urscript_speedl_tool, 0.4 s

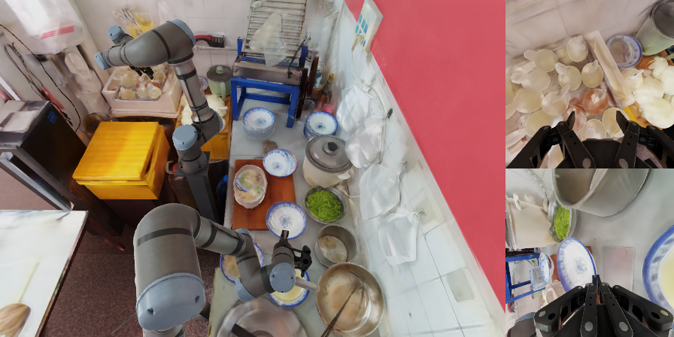R 128 1020 376, 12 73 67, -14 68 -72, 5. L -635 916 1336, 12 97 23, 90 -1 -43, 84. Camera 1091, 0 81 58, 100 0 0

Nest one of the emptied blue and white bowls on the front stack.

speedl(in_tool([-0.043, -0.207, -0.021, 0.00, 0.00, 0.00]), a=5) # right
rq_move(255) # right
speedl(in_tool([0.000, 0.000, 0.000, 0.00, 0.00, 0.00]), a=5) # left
rq_move(12) # left
